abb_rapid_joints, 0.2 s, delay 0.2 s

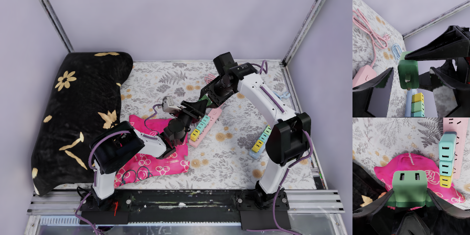R joints 23 103 96 -60 -6 72, 360 -93 189, 32 25 -91, -67 -62 -41, 41. L joints -55 110 47 67 -33 -62, 350 -72 188, 93 -37 8, -24 -40 88, 55. Camera -178 19 964, 51 1 -86, 0 -100 -1
T_ROB_R: MoveAbsJ [22.8,103.5,95.9,-59.8,-6.3,72.0], vmax, fine, tool0;
T_ROB_R: g_MoveTo 40.7;
T_ROB_L: MoveAbsJ [-54.6,110.4,47.1,67.4,-33.0,-61.5], vmax, fine, tool0;
T_ROB_L: g_MoveTo 54.9;

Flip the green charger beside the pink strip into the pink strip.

T_ROB_R: MoveAbsJ [22.8,102.9,96.0,-59.6,-5.6,71.9], vmax, fine, tool0;
T_ROB_R: g_MoveTo 27.2;
T_ROB_L: g_MoveTo 54.5;
